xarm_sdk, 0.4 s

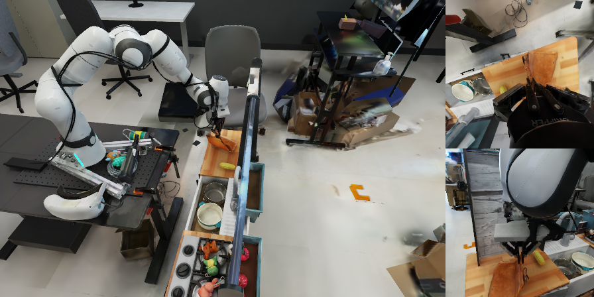R 539 355 117, -3 -9 -100, 27 96 -9, 9. Camera 758 -649 1014, -13 70 -70, 98 18 0
arm.set_servo_cartesian([538.8, 354.6, 116.6, -174.8, -0.2, 164.3])
arm.set_gripper_position(90)

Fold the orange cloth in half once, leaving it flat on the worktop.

arm.set_servo_cartesian([557.0, 407.5, 95.2, -169.9, 0.0, 165.7])
arm.set_gripper_position(0)
